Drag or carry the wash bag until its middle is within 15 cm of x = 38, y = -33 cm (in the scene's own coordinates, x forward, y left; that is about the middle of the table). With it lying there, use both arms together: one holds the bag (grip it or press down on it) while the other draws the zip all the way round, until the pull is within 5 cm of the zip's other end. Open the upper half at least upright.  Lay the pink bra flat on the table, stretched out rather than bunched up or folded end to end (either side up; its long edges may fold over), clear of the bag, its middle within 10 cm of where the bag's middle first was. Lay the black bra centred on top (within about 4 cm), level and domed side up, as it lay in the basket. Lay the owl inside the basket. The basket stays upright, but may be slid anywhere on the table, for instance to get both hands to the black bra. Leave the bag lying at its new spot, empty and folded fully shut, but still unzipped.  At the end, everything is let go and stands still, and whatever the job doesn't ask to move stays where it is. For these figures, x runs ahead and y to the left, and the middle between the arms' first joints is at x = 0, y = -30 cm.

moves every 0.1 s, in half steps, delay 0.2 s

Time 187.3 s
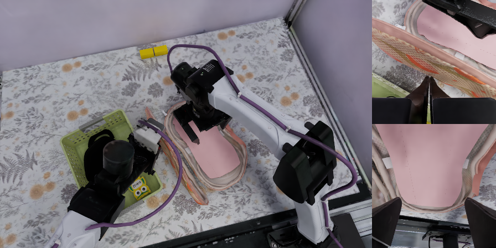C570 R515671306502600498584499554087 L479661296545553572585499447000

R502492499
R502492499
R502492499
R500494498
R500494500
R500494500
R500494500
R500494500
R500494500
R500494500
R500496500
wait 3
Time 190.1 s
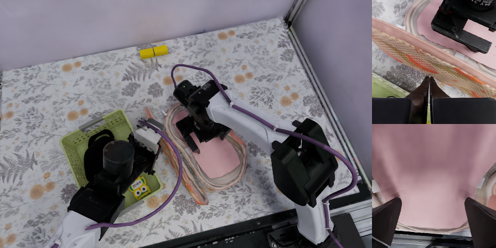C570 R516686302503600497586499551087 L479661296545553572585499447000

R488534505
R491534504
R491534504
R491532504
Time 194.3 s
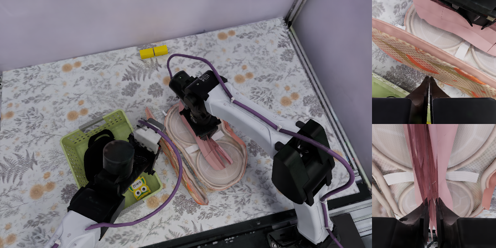C570 R513678306500600500586500551009 L479661296545553572585499447000

R518462494
R513462499
R512464501
R510466502
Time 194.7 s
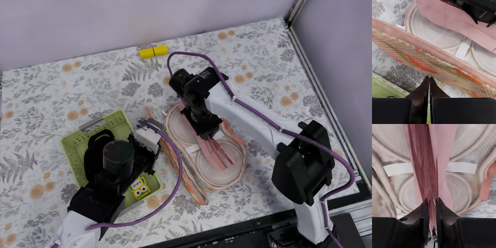C570 R514676304502600498586499551009 L479661296545553572585499447000

R507470504
R503474505
R499482504
R496492501
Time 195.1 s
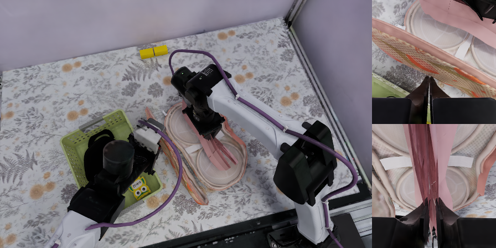C570 R515673304503600497586499551009 L479661296545553572585499447000

R496502499
R499506498
R498506500
R498506500
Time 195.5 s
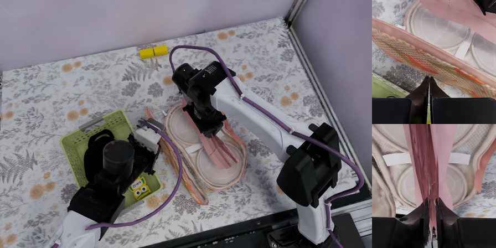C570 R515670305501600499586500551009 L479661296545553572585499447000

R498506500
R498506500
R498506500
R498506500
R498506500
R498506500
R522500510
R546494520
R587488539
R621482552
R642478559500506498492
R646478560502510500492
R645486555502514499492
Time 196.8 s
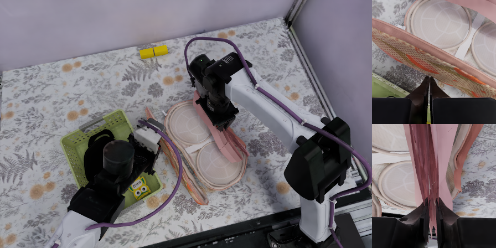C570 R527670311502600497587500549009 L479661296545553572585499447000

R646496552500514498492
R644502551500514498492
R643502553500514498492
R642504557499516498492
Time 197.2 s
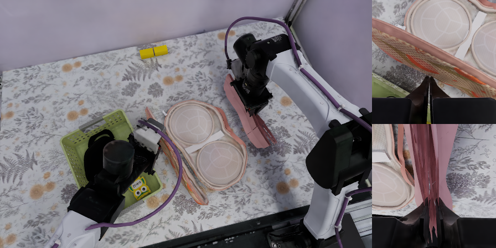C570 R549668322500600498592500538009 L479661296545553572585499447000

R638506564499516498492
R629516560497514497492
R621526545492512498492
R600536530490510498492
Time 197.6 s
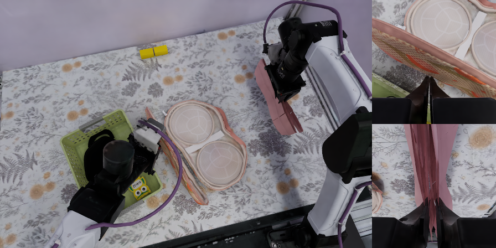C570 R572667333499600502596500527009 L479661296545553572585499447000

R580542525490510498492
R558554515492506498492
R541562508492502498492
R528570505494498499492
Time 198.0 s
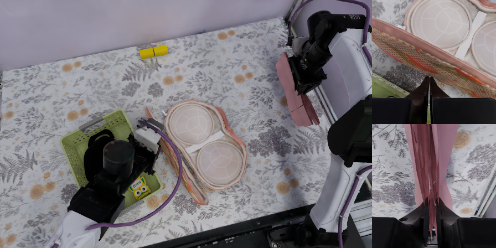C570 R587671340500600501598500518009 L479661296545553572585499447000

R520580503494498499492
R514592502494498499492
R512598503
R512590503
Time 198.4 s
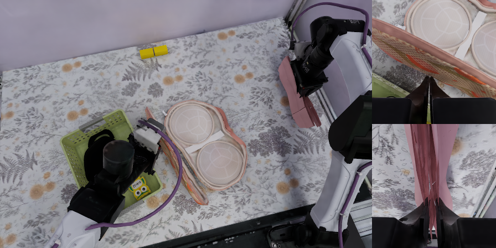C570 R591677340500600499598501518009 L479661296545553572585499447000

R511580505
R511558505
R510544502
R510536501
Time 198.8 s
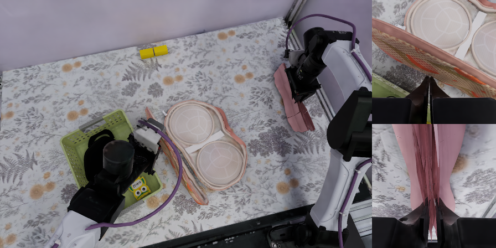C570 R591686340500600498598501519009 L479661296545553572585499447000

R509532496
R510532494
R508532492
R508530492
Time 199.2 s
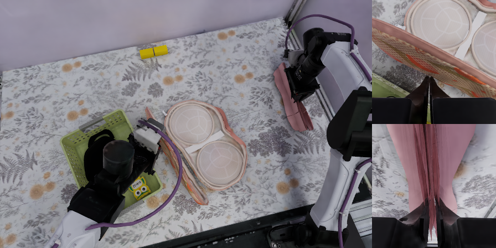C570 R591687341500600499598500519009 L479661296545553572585499447000

R506520493
R505508497
R505506497
R505506497
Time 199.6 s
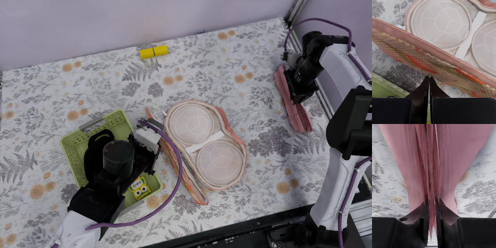C570 R591690341500600498598501518009 L479661296545553572585499447000

R505506497
R505506497
R503506497
R503506497
R503506497
R503506497
R503504497
R503504497
R503504497
R503504497
R502504499
R502504499
R502504499
R502504499
R502504499
R502504499
R502504499498500500540
R502504499498500500540
R500504498500500500540
R496506501500500502540
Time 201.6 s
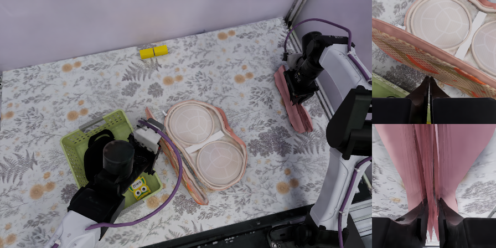C570 R592690340501600497598500519030 L479661296545553572585499447000

R493504502501500502538
R491504502501500504525
R483506504500500506500
R479504503500500506500
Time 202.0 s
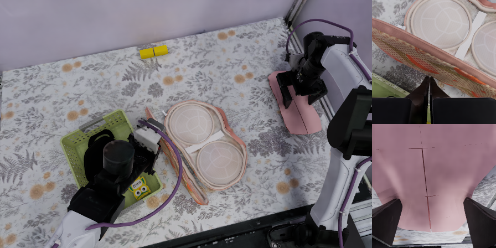C570 R594690340504600497598497518085 L479661296545553572585499447000

R479504503500500506500
R481504503500500506500
R481504503500500506500
R481504503500500506500
R481502503500500506500
R481504503500500506500
R481504503500500506500
R481502503500500506500
R481476503500500506500
R481450503502500507500
R479418503502500507500
R477388502502500507500
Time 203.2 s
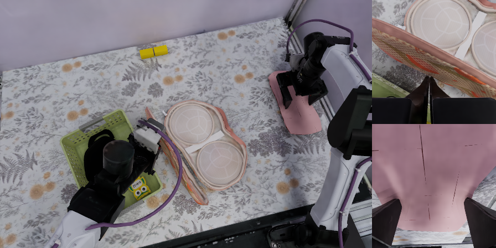C570 R594690340503600497598497518086 L479661296545553572585499447000

R466366495504500509500
R455360480503498511500
R435374455497498522500
R421376439496496532500
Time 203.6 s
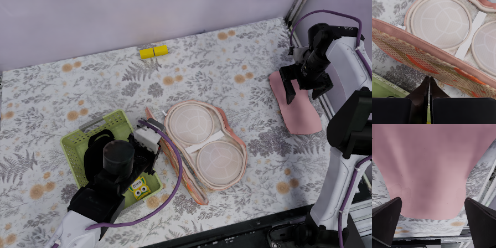C570 R595682341503600497598497518086 L479661296545553572585499447000

R397372433500496539500
R382370427505496545500
R373376416504494549500
R369388415502494550500
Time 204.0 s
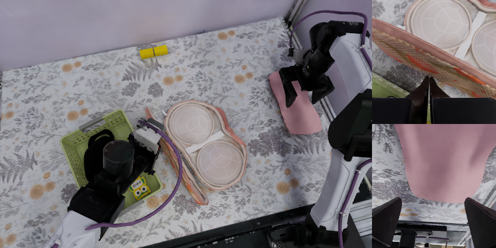C570 R589676334494599489598508519086 L479661296545553572585499447000

R371396415502496550500
R373400416500498549500
R373400414499498551500
R373398416501498552500
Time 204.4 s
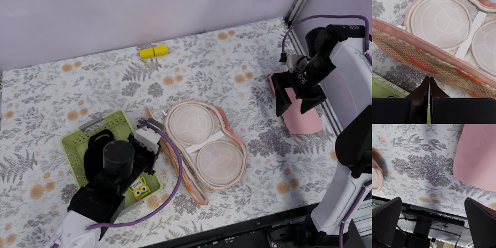C570 R575668322477596485594526521086 L479661296545553572585499447000

R373398414501498552500
R373398414501498554500
R373398416501500554500
R374400418501500554500
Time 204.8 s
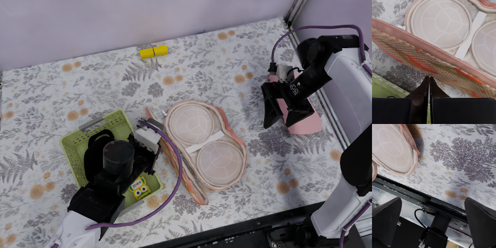C570 R561662309460589479587544521086 L479661296545553572585499447000

R376402421501500554500
R378402421500500556500
R384406427501502554500
R389410434499502551500
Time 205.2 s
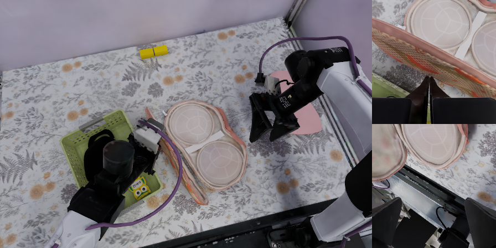C570 R547656297446580474578560520086 L479661296545553572585499447000

R396416445503502544500
R401420452503502538500
R404426457505504530500
R405430459506504526500
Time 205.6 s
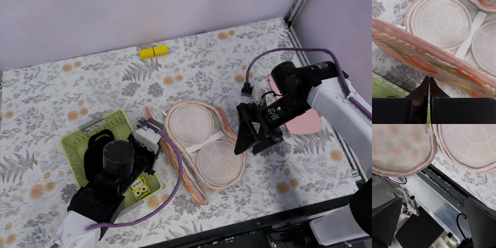C570 R534652288435570471568571518086 L479661296545553572585499447000

R405434461507504522500
R407436462507504522500
R414436466505504520500
R422438468505504520500
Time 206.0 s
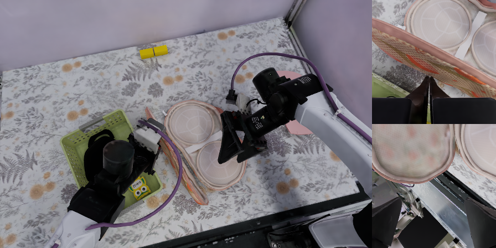C570 R523651282433568471566573518086 L479661296545553572585499447000

R441438479505504520500
R461440484505502520500
R476440488506502518500
R481440487506500518500
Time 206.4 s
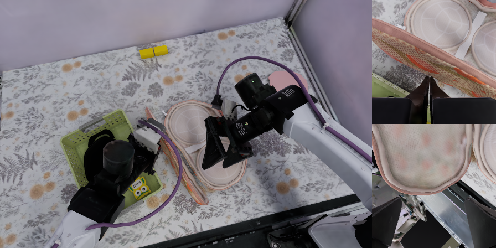C570 R515651279432568472566573517086 L479661296545553572585499447000

R484440483506498518500
R486440484506496518500
R486444482506496516500
R487456486505496514500
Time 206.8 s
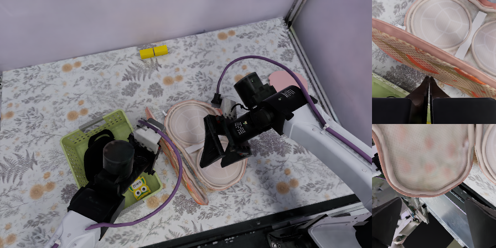C570 R514649280431567474565574516086 L479661296545553572585499447000

R491472494502498509500
R494486500
R497494505
R499498506
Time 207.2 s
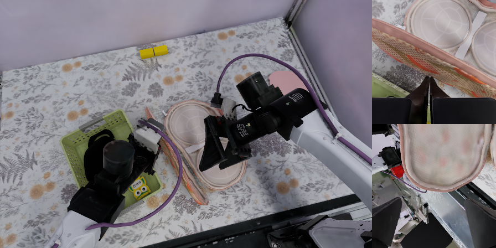C570 R512644277427563474560578518086 L479661296545553572585499447000

R501500504
R501504502
R502506500
R502506500
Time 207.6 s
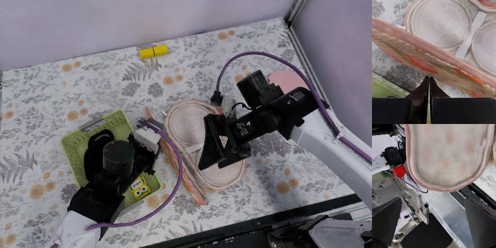C570 R512642278426562474559578519086 L479661296545553572585499447000

R502506500
R502506500
R502506500
R502506500
R502504500
R502504500500500498490 L511498507
R502504500500500498490 L521494514
R502504500500500498492 L532492521
R502504500 L538490528
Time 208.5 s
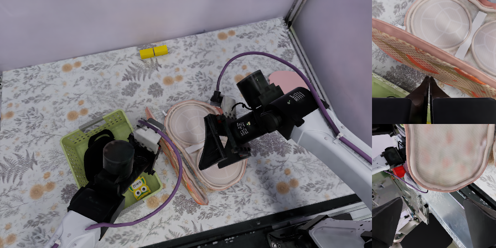C570 R512642278426562474559578519081 L479661297545553572585499447000

R502504500 L543490525
R502504500 L542492523
R502504500 L540494523
R502504500 L540494521
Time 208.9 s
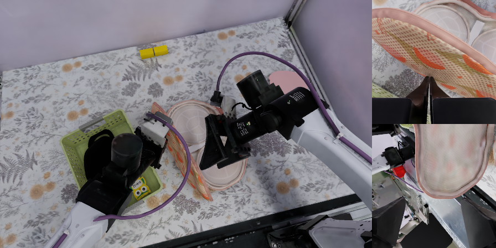C570 R512642278426562474559578519077 L484660301546552573585500447000

R502504500 L540496521
R500504500 L539498518
R513512507498502500500 L528500511
R525520517498504501500 L517502504
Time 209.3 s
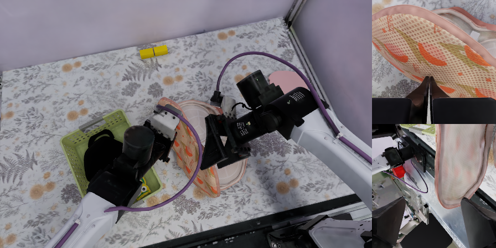C570 R512643278426563474560578519077 L489658305546551573585500447000

R539532524497506503500 L508504500
R548540529497508505500 L508504500
R551544527496508509500 L508502500
R547542524497508514500 L508502500
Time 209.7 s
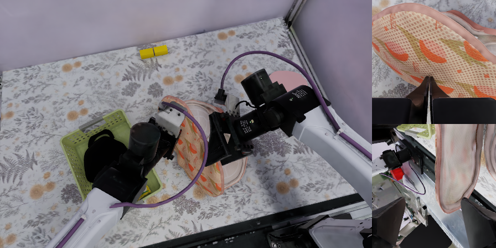C570 R515646281426563477561577518077 L491658305546552572585500447000

R545544526497510518500 L482496489
R542548529498512522500 L456492477
R538548530500512523500 L411482459
R534548529502510523500 L375470441
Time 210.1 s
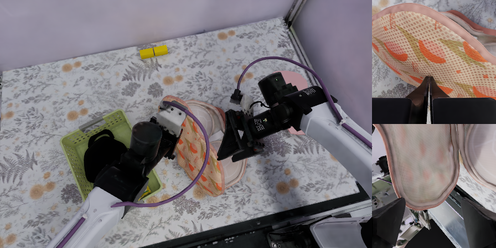C570 R524654285424562480561578510077 L491658305545552572585499447000

R528546526504508524500 L354460440493494494500
R526544521504506524500 L360460444488492489500
R523542516505504522500 L387482459461478474500
R521538514505504520500 L409510467436464461500
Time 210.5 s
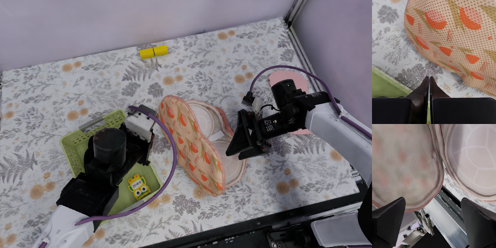C570 R531663289420557484558582505077 L473652301541552575588497453000

R516534510506504518500 L425520477416452448500
R513530507506504518500 L433512487410442440500
R511530507506504516500 L432520485410430440500
R513528507504506516500 L431526478410420442500
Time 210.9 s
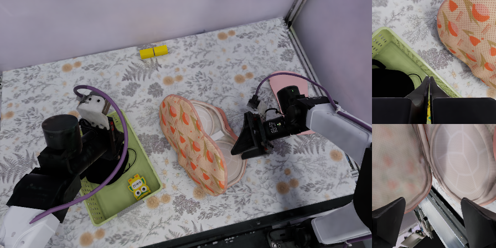C570 R535670291417554486554584503077 L456649301535562570594474476000

R525518506505506514500 L435528473411414444500
R535508507503504513500 L434524477412410447500
R544498505503502513500 L429526480417402452500
R547492502501500513500 L426530481422396459500
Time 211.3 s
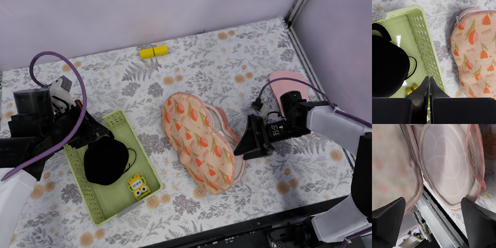C570 R539676293416552489552585503077 L444650303527578556583452527000

R547484502501498511500 L425534479424392468500
R549478502501498511500 L422536482424388472500
R546464499500498508500 L420538484431384480500
R542452496498498508500 L416542483434382485500
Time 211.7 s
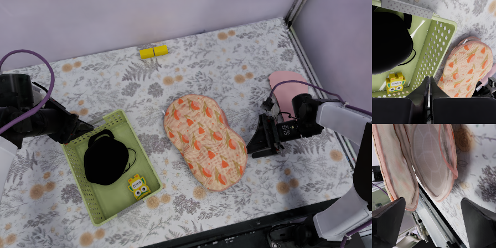C570 R547677294415551491551586504077 L433652305520590540548456576000

R533440492497498505500 L421544478438386492500
R527436490495498505500 L424542481445392498500
R516450486495498503500 L433538479451404500500
R510462486 L440536474456414503500
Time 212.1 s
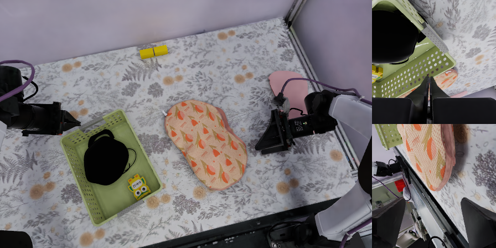C570 R553673296413549491549587506077 L422657308509597523498477597000

R503474486 L449530473460428502500
R502478492 L456526470465440501500
R501478494 L469518467473458501500
R503480497 L480514464477474500500
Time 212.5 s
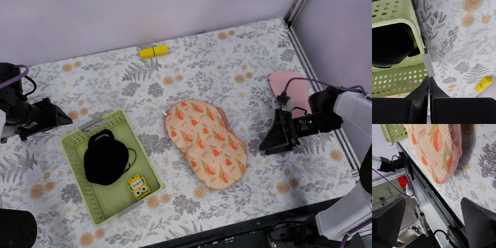C570 R554670295413548489548588505077 L415660310502599511464490593000

R502480499 L489510462482486499500
R502484500 L492508465484492498500
R501490502 L491508469486494498500
L493508471488496499500
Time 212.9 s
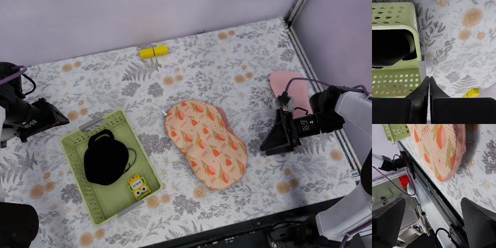C570 R554668294413548489548588504077 L412662311500600506450495586000

L492508473488496499500
L495506480492498498500
L499506487494500499500
L502506492
